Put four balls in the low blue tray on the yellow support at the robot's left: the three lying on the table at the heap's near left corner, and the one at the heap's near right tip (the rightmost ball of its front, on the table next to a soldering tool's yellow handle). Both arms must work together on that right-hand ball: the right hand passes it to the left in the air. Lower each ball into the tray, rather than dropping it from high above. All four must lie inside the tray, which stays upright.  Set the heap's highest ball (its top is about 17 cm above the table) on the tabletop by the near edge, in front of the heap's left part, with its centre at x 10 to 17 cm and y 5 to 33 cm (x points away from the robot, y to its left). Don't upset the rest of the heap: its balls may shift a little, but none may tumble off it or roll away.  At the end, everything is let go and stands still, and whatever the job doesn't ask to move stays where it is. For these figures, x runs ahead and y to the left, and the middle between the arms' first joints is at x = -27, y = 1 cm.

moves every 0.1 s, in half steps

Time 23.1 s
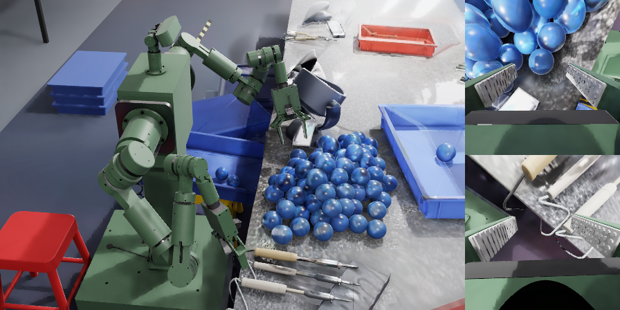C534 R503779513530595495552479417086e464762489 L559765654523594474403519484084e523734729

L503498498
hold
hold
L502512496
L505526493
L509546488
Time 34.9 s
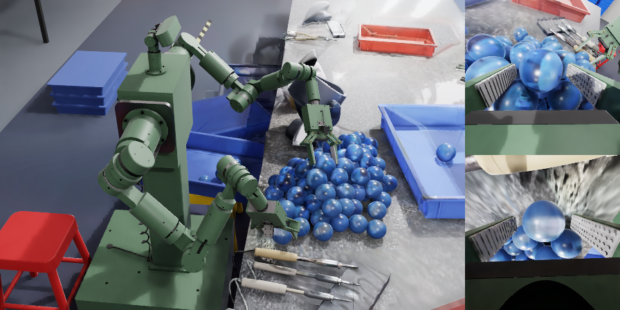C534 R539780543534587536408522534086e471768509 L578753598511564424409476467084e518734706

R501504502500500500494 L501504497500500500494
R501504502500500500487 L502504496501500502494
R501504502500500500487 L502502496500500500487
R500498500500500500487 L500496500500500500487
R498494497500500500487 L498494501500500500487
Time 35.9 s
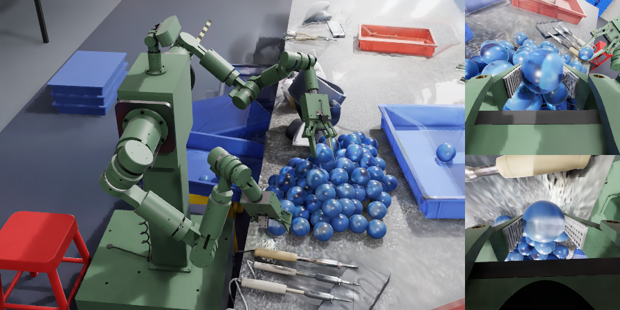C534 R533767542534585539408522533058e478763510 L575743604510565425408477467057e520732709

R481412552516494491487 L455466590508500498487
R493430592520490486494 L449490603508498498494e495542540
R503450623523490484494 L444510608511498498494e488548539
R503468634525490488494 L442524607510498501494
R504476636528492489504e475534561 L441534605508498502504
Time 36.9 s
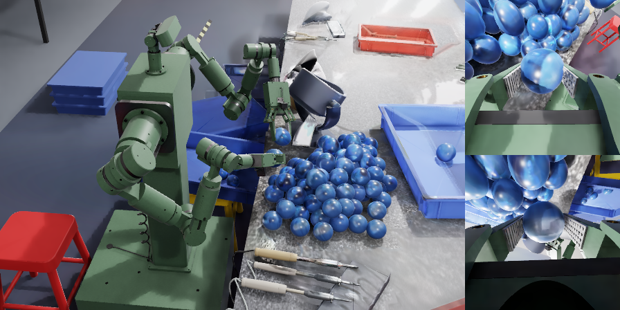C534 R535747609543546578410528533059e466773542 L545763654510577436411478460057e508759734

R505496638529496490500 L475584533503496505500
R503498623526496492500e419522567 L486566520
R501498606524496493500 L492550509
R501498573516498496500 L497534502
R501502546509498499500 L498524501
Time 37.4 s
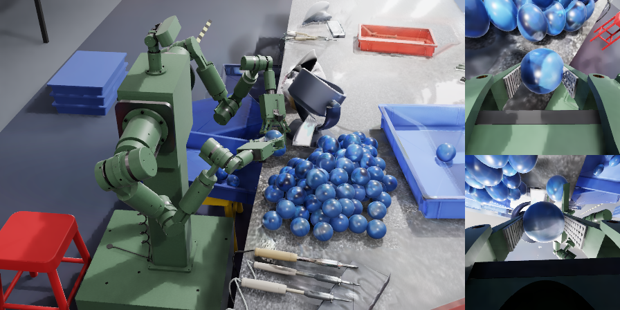C534 R537746635543527586411527536059e449778556 L543777657510577438412477458057e498768739

R500500521e494504494 L498512501
R499500505e500504488 L498504501
hold
hold
hold
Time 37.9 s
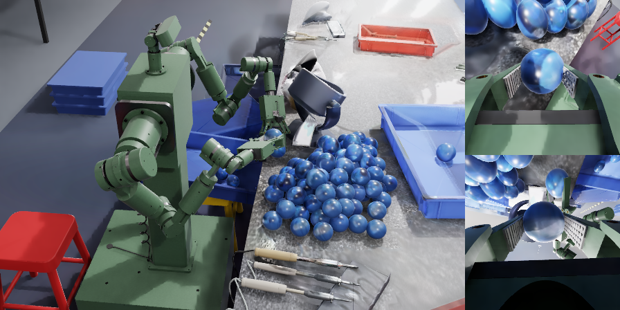C534 R537746637542526587410526536059e449778555 L542778658510578438412477458057e497769739

L501496502500500500528
L500492504500500500528
L498482513500500500522
L497474518499500503506
L495446524499496505500
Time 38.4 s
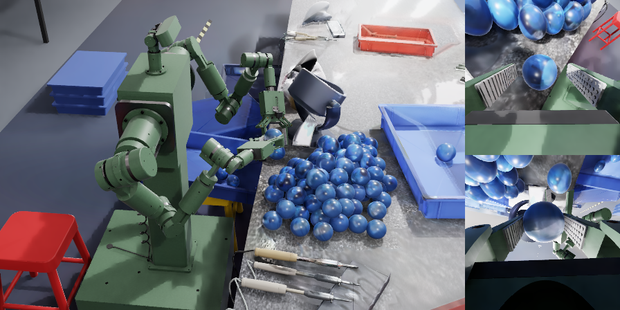C534 R537746637543526587411526536059e449778555 L542774660509577437412476458084e499767740

L492418530500492507500
L489388509499482519500
L487370485497472532500
L488370454498468536500
L487378434499464538500
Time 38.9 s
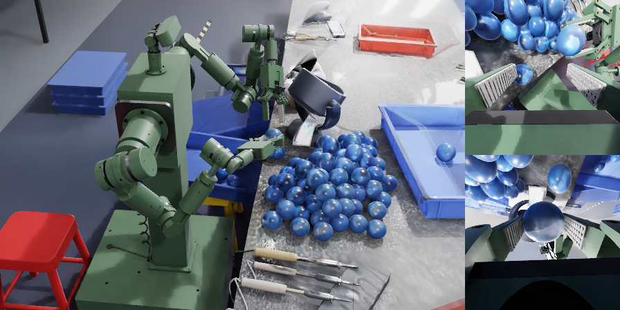C534 R537746637543526587411526536059e449778555 L538743657502578438436454439084e517746727

L488408431500470532500
L489438433500476528500
L492476449501484518500
L495504466501494506500e493502467
L497508483e492508482
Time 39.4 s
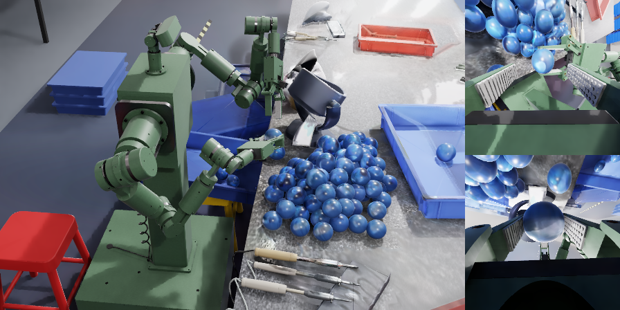C534 R537746637543526587411526536059e449778555 L536733644499579439455445430084e520735714

L499502494
hold
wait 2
L499512491
L499524482
L499542466
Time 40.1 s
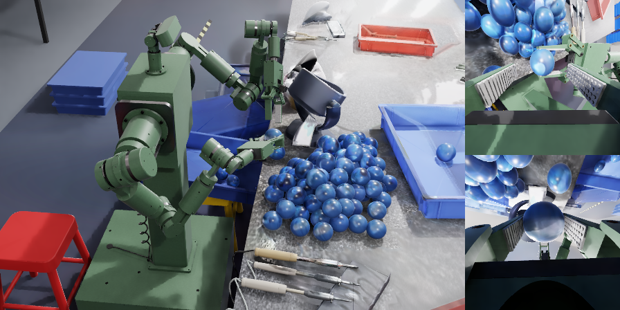C534 R537746637543526587411526536059e449778555 L536737640499579438455445430084e519737713

L499556454
L497550463
L496540472
L498526480
L499518487
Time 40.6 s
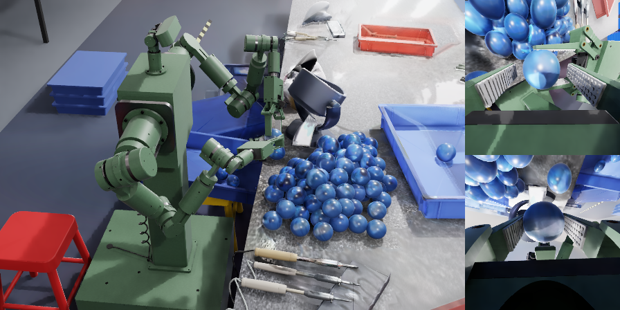C534 R537746637543526587411526536059e449778555 L536747633499579439455445430084e515744712

L499510494
hold
hold
hold
L502502499500500500494
L501502497500500500494
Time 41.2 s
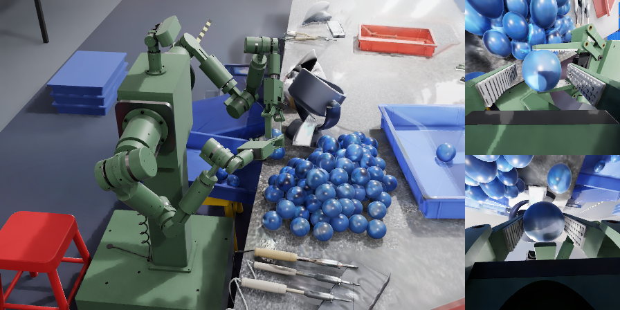C534 R537746637543526587411526536059e449778555 L536748632499579439455445430081e515745712

L499502498500500500494
L500502500500500500487
L500502500500500500487
L500500500500500500487
L502500499500500500487
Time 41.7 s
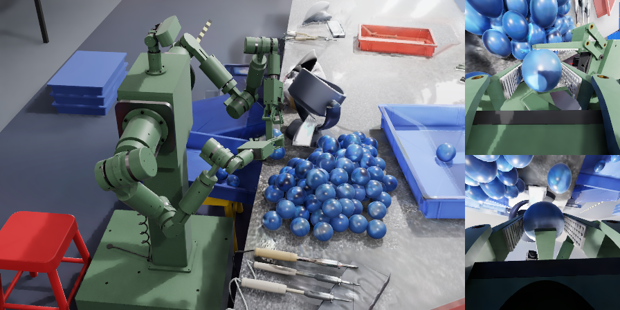C534 R537746637543526587411526536059e449778555 L536749632498579439455445430060e515745712

L502500499500500500487
L500500500500500500487
L500500500500500500487
L500500500500500500487
L500500500500500500487
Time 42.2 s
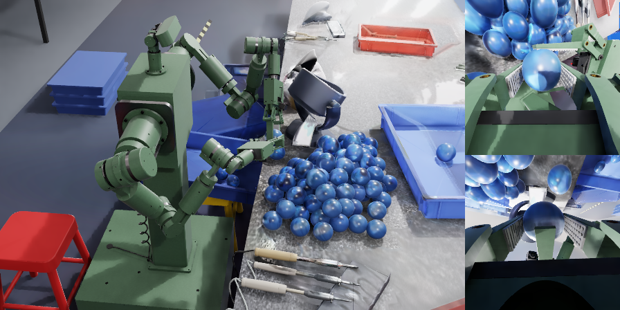C534 R537746637543526587411526536059e449778555 L536749632499579439455445430054e515745712

L500500500500500500494
L500500500500500500494
R498498497500500500527 L502502503500500500494
R496496493500500500527 L503504505500500500504
R491494480500500500521 L505508518
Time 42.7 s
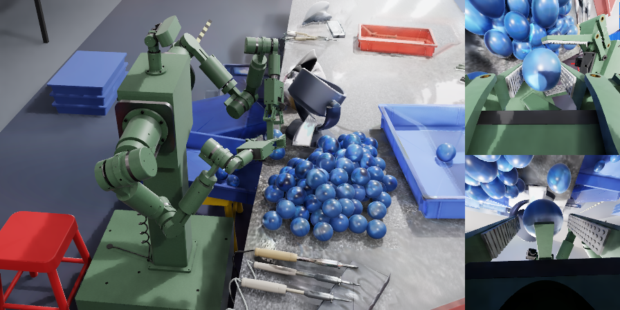C534 R536745636542526587410526536081e449779554 L536749633499579439455445430054e515746713

R488494470500500500506e501508474 L506510527500504500500
R476486447e500510463 L498522549504510495500
R463480424 L489534569507516492500
R460476414 L466548586512528489500
R461474412 L447560597517536486500
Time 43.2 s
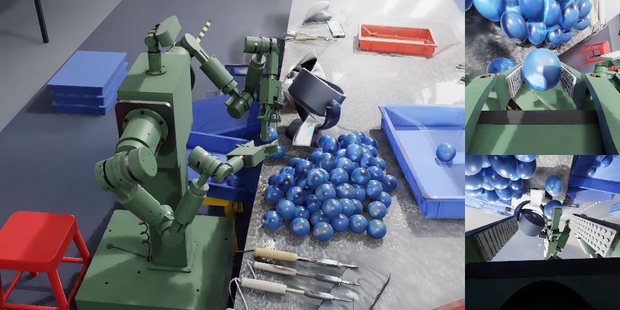C534 R527740619542526587410526536084e449781546 L531758650494584445439454436054e513751723

R472482435 L435562595516542484500
R483490459 L425562591516546484500
R494496481 L424566589517542490500
R501498495 L425568587519540496500
L430574586524534502500
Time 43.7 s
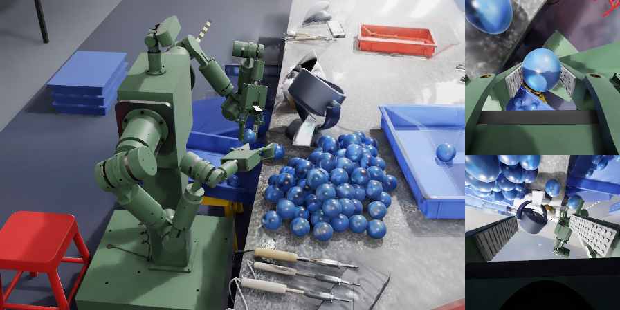C534 R524738611542526587410526536084e451781541 L511776675484592465414470459054e507760736

L435578588528526509500
L443586586535514517500
L449592584542504522500e480512553
L462600582552488526500e489504545
L472604583562476527500
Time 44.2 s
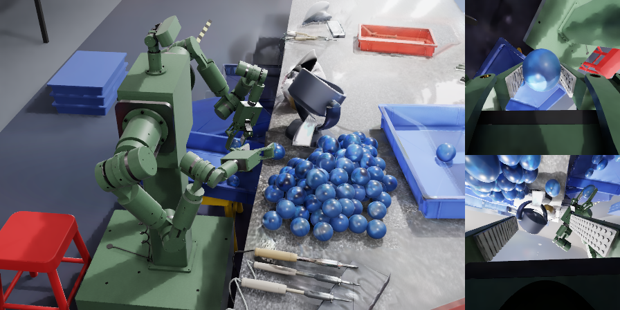C534 R524738611542526587410526536084e451781541 L499798696467594499417470453054e502764746

Re496500509 L474604579565472521500
Re496500509 L477604580566470515500
L468596585555476508500e477518516
L461590589542482501500
L452578597524492493500
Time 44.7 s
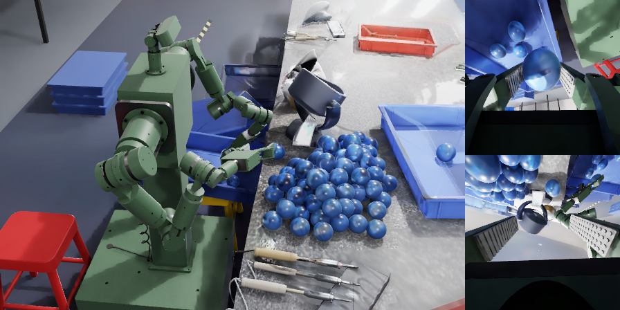C534 R524738611543526587410526536084e451781542 L490827721454580537435497424054e493769752

L442568600510500490500
L435558604496508484500e394516613
L431550604484516479500e371494636
L427560597480516481500
L428572596482516485500
